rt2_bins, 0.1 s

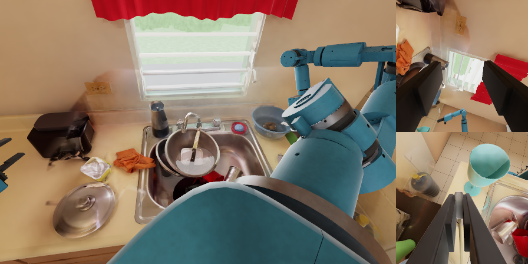R 40 -777 231, -52 24 -82, 35 93 4, 6. L 639 23 351, 47 -87 -17, 30 -2 95, 45. Base. Head -50 45. Camera 40 -46 765, 44 -55 -71, -76 -65 3

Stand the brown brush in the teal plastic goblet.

0 119 144 137 137 144 112 255 128 128 128 128 128 128 96 128 128 128 128 128
